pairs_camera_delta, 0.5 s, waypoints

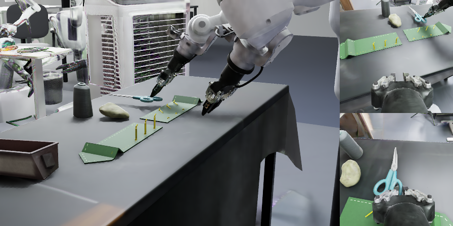R -62 -61 1604, -57 75 32, 29 -18 94, 11. L 97 -4 1184, -38 64 67, 70 -28 66, 21. Camera 433, 0 -96 -28

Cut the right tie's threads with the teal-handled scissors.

R: position x=-17 y=+16 z=+28 rotation rx=+0.9 ry=+0.9 rz=+0.0 grip=+13 | L: position x=+0 y=+5 z=-8 rotation rx=-0.5 ry=-0.5 rz=-0.2
